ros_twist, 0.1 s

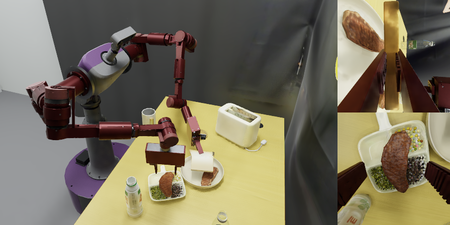R 658 -274 104, -5 12 -99, 94 35 -1, 78. L 755 -91 105, 62 -69 -37, 12 -39 91, 9. Base. Camera 1010 -961 949, -36 74 -56, 90 44 0

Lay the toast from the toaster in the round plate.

right_twist: {linear: {x: 0.000, y: 0.000, z: 0.000}, angular: {x: 0.00, y: 0.00, z: 0.00}}
right_gripper: {position: 0.078}
left_twist: {linear: {x: -0.004, y: -0.004, z: -0.024}, angular: {x: 0.00, y: 0.00, z: 0.00}}
left_gripper: {position: 0.005}
cmd_vel: {linear: {x: 0.000, y: 0.000}, angular: {z: 0.00}}
